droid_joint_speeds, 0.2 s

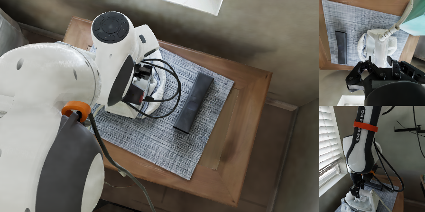R joints 11 23 -7 -140 7 164 -1, 475 28 122, 0 0 -100, 0 100 0, 62. Camera 240 -131 1142, 17 5 -98, 28 -96 0

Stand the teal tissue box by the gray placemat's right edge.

[0.10, -0.36, -0.12, -0.09, -0.11, -0.27, 0.09, 0.29]
